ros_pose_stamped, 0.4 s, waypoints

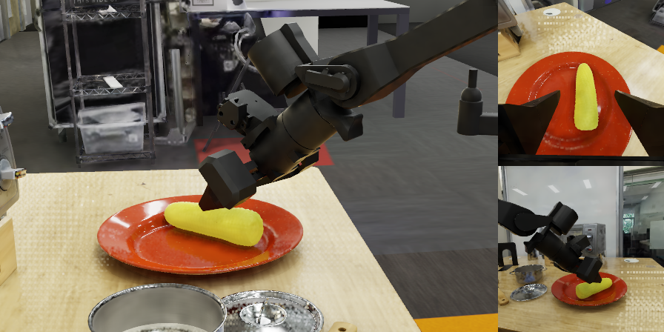R 449 -358 67, 58 -45 -68, -59 -81 3, 86. Camera 448 501 360, -3 -96 -29, -100 3 0
pose: {position: {x: 0.4495, y: -0.3581, z: 0.0668}, orientation: {x: 0.872, y: -0.280, z: 0.378, w: 0.137}}
gripper: {position: 0.0860}

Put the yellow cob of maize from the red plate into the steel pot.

pose: {position: {x: 0.4586, y: -0.3646, z: 0.0414}, orientation: {x: 0.871, y: -0.270, z: 0.385, w: 0.139}}
gripper: {position: 0.0683}
